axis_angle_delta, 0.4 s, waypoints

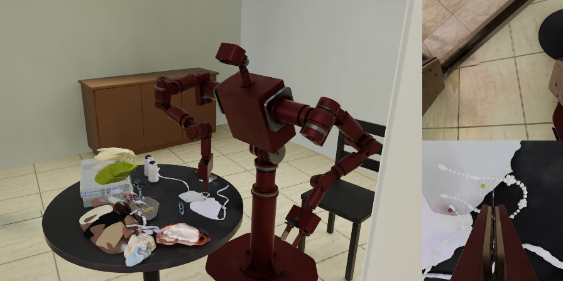R 369 -23 48, 1 -1 -100, -74 -68 0, 0. L 267 406 -53, 68 0 -73, -25 -94 -23, 74. Base. Camera 1300 1247 850, -57 -75 -34, -80 60 0

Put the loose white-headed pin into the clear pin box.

right position: 0.0 0.0 0.0; gripper: 0.0
left position: 0.0 0.0 0.0
base: -1.6 -0.4 -2.2
